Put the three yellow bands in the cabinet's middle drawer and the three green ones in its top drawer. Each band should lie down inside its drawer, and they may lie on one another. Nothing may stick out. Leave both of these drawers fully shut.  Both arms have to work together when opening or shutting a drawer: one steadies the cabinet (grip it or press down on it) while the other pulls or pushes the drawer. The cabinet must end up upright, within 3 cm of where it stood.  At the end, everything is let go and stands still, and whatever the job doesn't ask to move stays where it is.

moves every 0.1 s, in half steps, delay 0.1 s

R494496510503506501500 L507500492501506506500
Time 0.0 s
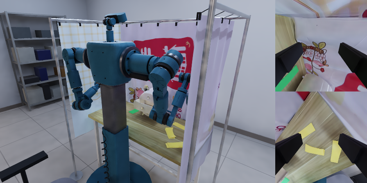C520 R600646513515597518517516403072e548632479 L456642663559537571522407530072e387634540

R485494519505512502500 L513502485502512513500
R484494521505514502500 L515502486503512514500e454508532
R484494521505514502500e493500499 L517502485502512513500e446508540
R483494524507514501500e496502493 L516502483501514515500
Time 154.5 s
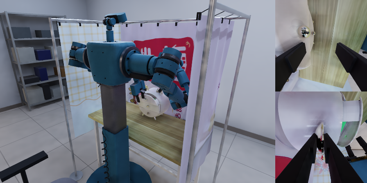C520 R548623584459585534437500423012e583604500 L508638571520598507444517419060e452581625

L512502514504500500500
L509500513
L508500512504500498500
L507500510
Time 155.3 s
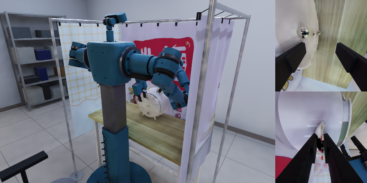C520 R548623584459585534437500423012e583604500 L512638576521597511444521420060e452579626

L505500506
L505500506
L505500506
L503500505
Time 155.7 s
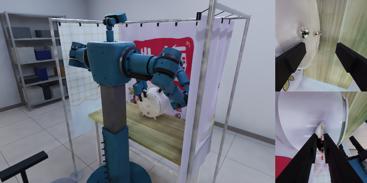C520 R548623584459585534437500423012e583604500 L513638577521597511444521420060e452579626

L503500505
L502500504
L502500504
L504500504
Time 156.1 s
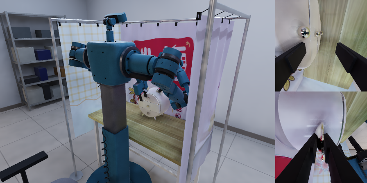C520 R548623584459585534437500423012e583604500 L514638578521597511444521420060e452579627

L504500504
L502500504
L502500504
L502500504
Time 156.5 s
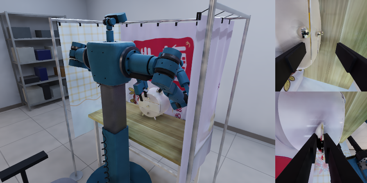C520 R548623584459585534437500423012e583604500 L514639579521597511444521420060e452579627

L502500504
L504500504
L504500504
hold
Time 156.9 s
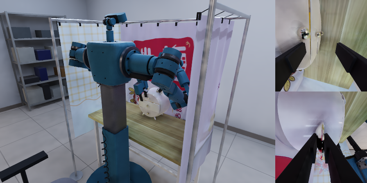C520 R548623584459585534436500423012e583604500 L515639579520597510444520420059e452578627

hold
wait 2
R500500500500498500540 L496490496
R502498499500498500540 L491480491
R509480491500500500540 L487464482
